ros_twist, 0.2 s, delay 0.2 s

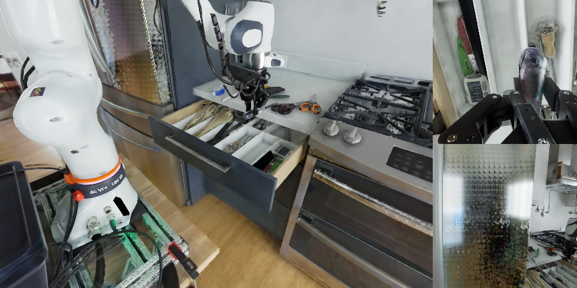R 537 -77 60, 2 1 -100, 6 100 1, 31. Camera -57 -517 426, 55 60 -58, 73 -69 -2

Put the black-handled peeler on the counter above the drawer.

twist: {linear: {x: 0.132, y: 0.068, z: -0.003}, angular: {x: 0.00, y: -0.03, z: -0.36}}
gripper: {position: 0.000}
